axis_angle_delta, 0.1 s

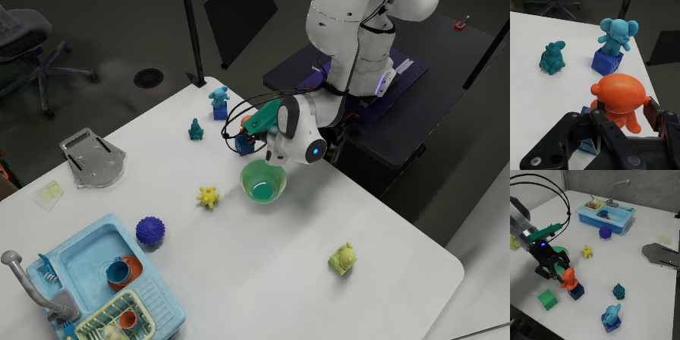R 416 -148 142, -17 -85 -50, -98 8 19, 48. Camera 948 384 989, -40 -39 -83, -70 71 0

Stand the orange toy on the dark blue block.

position: 1.3 -0.7 -0.7; rotation: -0.90 -0.36 -0.23 6.7; gripper: 0.8
